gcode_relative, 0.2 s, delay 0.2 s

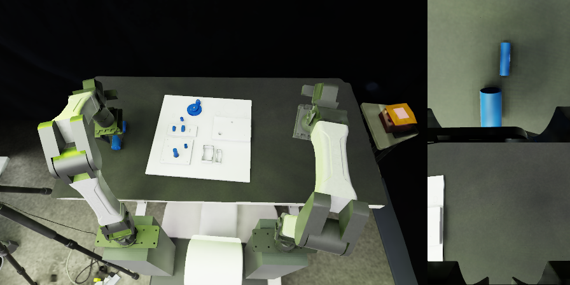R 290 -305 168, 56 -10 -83, -18 -98 0, 29. L 331 351 58, 23 4 -97, 16 -99 0, 47. Camera -172 -42 878, 52 3 -85, 3 -100 -1

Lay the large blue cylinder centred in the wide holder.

T1 G91 G1 X0.0 Y0.0 Z0.0 A0.0 B0.0 C0.0 S28.9
T2 G91 G1 X0.4 Y2.7 Z-4.3 A0.3 B0.4 C0.3 S47.0
